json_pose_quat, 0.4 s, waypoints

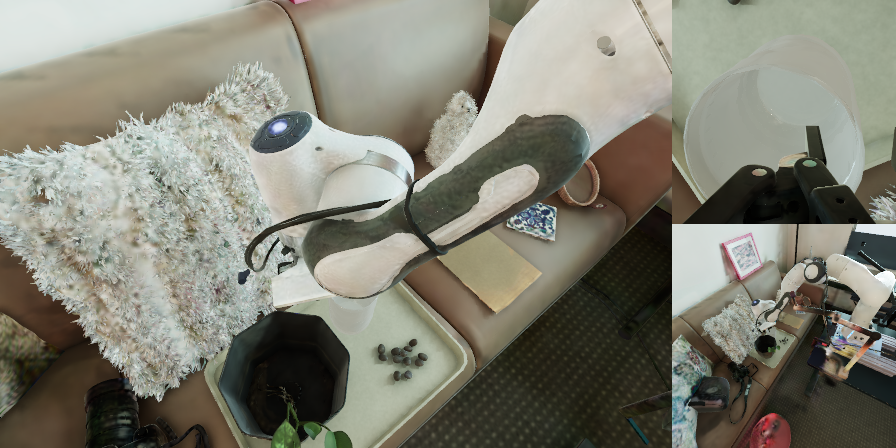R 634 148 112, -9 -12 -99, 50 85 -15, 40. Camera 381 338 697, 49 -39 -78, -60 -80 2
{"arm": {"position": [0.634, 0.148, 0.112], "rotation": [0.030, -0.261, -0.962, 0.069], "gripper": 0.040}}

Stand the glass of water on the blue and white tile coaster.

{"arm": {"position": [0.639, 0.146, 0.109], "rotation": [0.021, -0.261, -0.963, 0.070]}}
